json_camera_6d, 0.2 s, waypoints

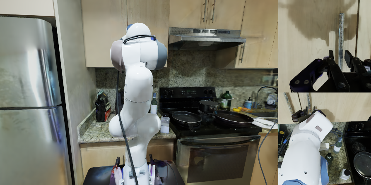R -59 -392 1052, -4 8 100, -100 1 -4, 31. Camera 540, 0 -98 -18
{"arm": {"position": [-0.059, -0.392, 1.052], "rotation": [0.010, 0.997, -0.078, -0.999, 0.007, -0.042], "gripper": 0.031}}

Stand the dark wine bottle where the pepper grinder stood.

{"arm": {"position": [-0.047, -0.368, 1.031], "rotation": [0.008, 0.994, -0.106, -0.999, 0.004, -0.037], "gripper": 0.031}}
